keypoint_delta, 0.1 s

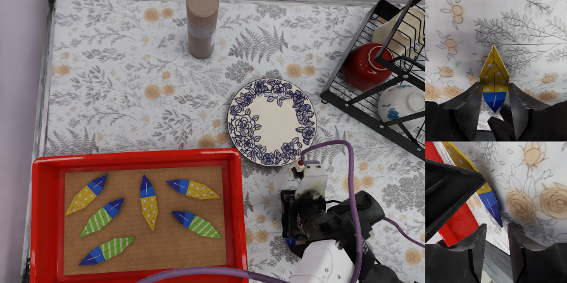R 235 699 -154, -61 66 45, 53 75 -38, 29. L 218 695 -86, -4 97 22, 100 3 5, 34. Camera 723, 5 99 13, 100 -5 0

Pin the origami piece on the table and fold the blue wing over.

R500500500503503498498497502 L500497535502505454514508454
